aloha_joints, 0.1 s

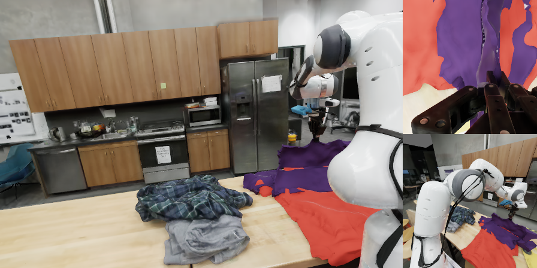R joints -26 22 -7 -98 2 120 75, 551 -349 241, -3 2 -100, 95 -32 -3, 9. Camera -212 431 581, 94 -23 -26, -27 -96 -11
[-0.461, 0.375, -0.116, -1.707, 0.031, 2.087, 1.302, 0.11]

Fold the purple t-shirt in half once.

[-0.453, 0.587, -0.111, -1.430, 0.040, 1.996, 1.341, 0.00]
